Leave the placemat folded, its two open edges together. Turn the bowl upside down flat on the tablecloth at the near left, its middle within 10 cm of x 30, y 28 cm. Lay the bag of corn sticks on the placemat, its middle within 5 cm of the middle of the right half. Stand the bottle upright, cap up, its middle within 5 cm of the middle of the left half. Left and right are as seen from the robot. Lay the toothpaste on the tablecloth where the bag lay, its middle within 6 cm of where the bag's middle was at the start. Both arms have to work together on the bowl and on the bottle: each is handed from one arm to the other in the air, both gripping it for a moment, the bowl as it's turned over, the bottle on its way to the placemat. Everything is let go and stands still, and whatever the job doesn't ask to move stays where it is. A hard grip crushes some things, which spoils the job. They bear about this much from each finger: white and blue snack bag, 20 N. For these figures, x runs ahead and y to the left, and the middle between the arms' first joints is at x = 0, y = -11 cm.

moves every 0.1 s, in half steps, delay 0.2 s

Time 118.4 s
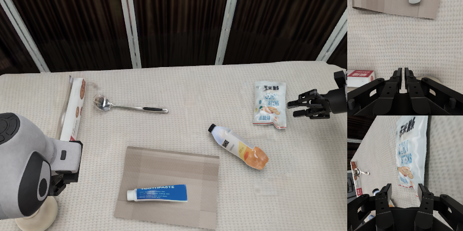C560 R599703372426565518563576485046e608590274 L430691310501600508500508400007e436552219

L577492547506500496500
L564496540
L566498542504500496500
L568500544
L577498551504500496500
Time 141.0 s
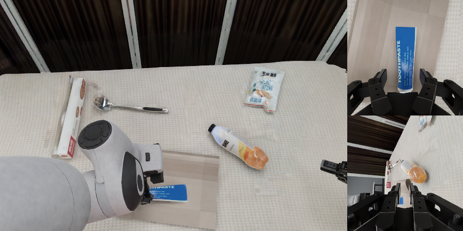C560 R603684316420534550538593497016e603564238 L483702307523597500509497400057e450556234

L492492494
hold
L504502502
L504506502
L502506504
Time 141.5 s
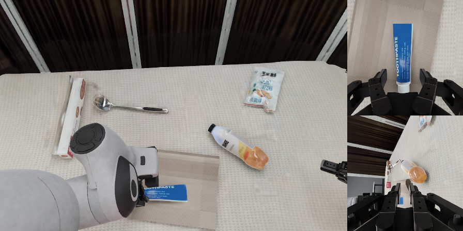C560 R603684316420534550538593497016e603564238 L481700305522598501506500400057e449554230

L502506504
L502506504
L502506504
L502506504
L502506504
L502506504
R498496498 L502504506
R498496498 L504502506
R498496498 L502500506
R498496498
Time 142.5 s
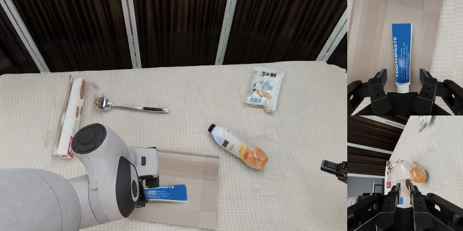C560 R603684316420534550538593497016e603564238 L481700305522598501506499400057e449554230

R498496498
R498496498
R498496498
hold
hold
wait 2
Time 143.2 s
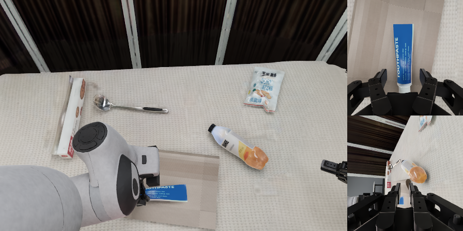C560 R603684316420534550538593497016e603564238 L481701305522598501506499400057e449555231

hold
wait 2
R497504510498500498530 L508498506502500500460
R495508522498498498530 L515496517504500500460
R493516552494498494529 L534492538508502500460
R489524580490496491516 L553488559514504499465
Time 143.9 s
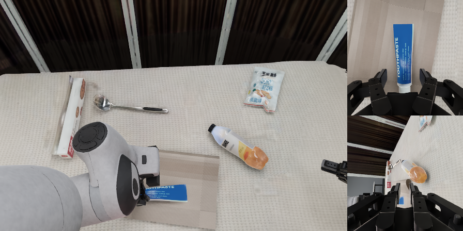C560 R603683316420534549538593496024e603563238 L481700306522598501505500400049e449555231

R491526588491496489500 L557492559514504499481
R492530604492496492500 L566496564514506501490
R495536612492498492500 L570500568514506501500
R499542620492500494500 L574498574516506501500
R500542602494500496500 L562502562512506499500
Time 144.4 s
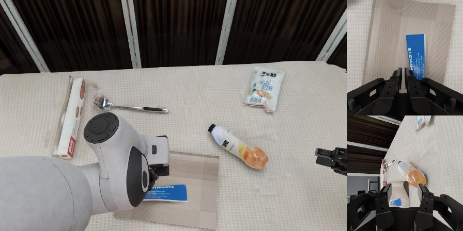C560 R600684324420542544543590493046e601564242 L488697315522597507502507400007e451556234

R500544606494500496500 L562502562512506499500
R498546608494500496500 L564502566514506501500
R497548618492500494500 L572498574516506501500
R498542600494498496500 L562500562514504499500
R496544602492498496500 L564502564514504499500
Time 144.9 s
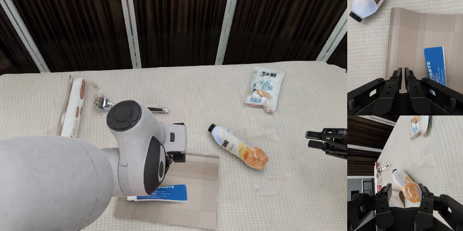C560 R599688339422548541548587488046e603568249 L498695326522597514498515401007e454558241

R496546606492496494500 L562502568514504499500
R495550614490496491500 L568502576516506499500
R496546600494498494500 L558502564514504499500
R494546604494498494500 L562504568514504499500
R494550606492498494500 L566506570516506501500
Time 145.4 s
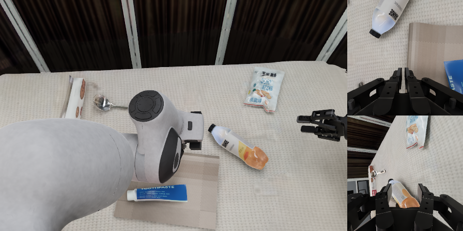C560 R597691354424554536552584485046e605573257 L508694337523595521494523403007e458562247

R495552614490498493500 L572504578518506501500
R496548600492498494500 L562504564514504499500
R494550600494498494500 L564508566514504499500
R494552600492498494500 L566508570516506499500
R496552604492498494500 L572508578518506499500
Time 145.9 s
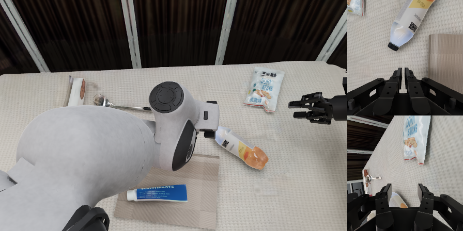C560 R596695368425559531556581482046e606580265 L518694349523593528490531405007e463567254

R497548590494500494500 L562506566514504499500
R495544582496500496500 L566510568516504499500
R496542570496500496500 L570510572516506499500
R498540564 L576510579518506499500
R499536554 L564508566516506499500
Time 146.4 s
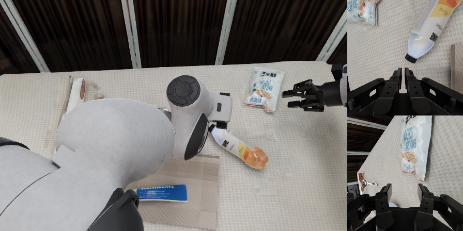C560 R594698380427563527559578479046e606588273 L527695360524591534486538408007e469573260

R497534544 L568510568516506499500
R496532534498500500500 L570512572518506499500
R496528528 L576512579520506497500
R494526526 L566510566516504497500
R493524524 L570514568516504497500
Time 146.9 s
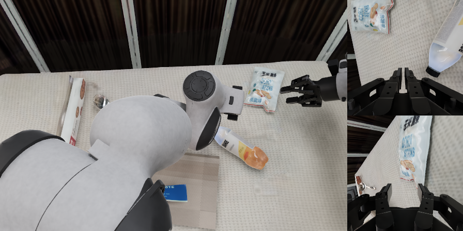C560 R595700385428564526560577478046e606592276 L537697371526588540482545413007e475582265

R493524522 L572514572518506499500
R493522520 L577512581520506499500
R495518514 L568508568518504497500
R500510508 L572512568518506497500
L572512568518506497500
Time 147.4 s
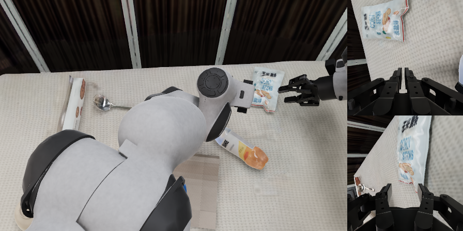C560 R594703387428564526560576478046e606594278 L547700382527585546479552417007e481593270

R504494500 L572510568518506497500
R502490498 L568508564516506497500
R500492496 L555506545512504499500
R498494494 L548504539510502499500
R496494492 L544500533508502498500
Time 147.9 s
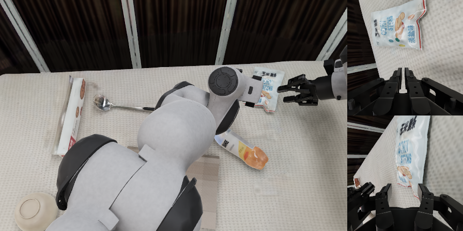C560 R595704388428564526560577478046e606597279 L555703393529580552476559423007e485605275

R496496492 L542498529508502498500
R498496494 L541496526508502498500
R498496494 L537496522508502498500
R498496494 L535498520506502498500
R498496494 L533498516
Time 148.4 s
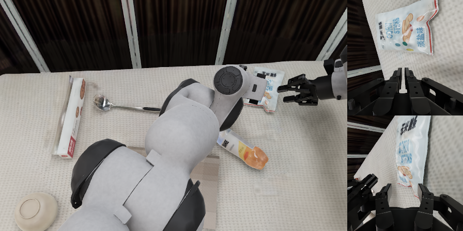C560 R594704388428564526560577478046e606596279 L560704399530578555475562426007e487614277

R498498494 L531496516506502500500
R498500492 L531496516506502500500
R498500494 L527494512
R500502496 L526494508
L524494503
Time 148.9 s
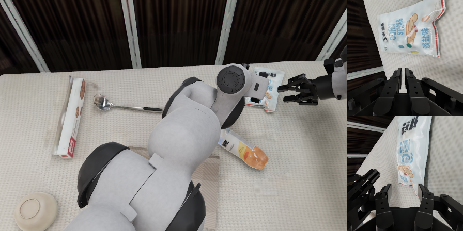C560 R594703388428564526560577478046e606596279 L562705401530577556474563427007e488618277

L522492501
L520492499
L518490499
L516492497
L512496499
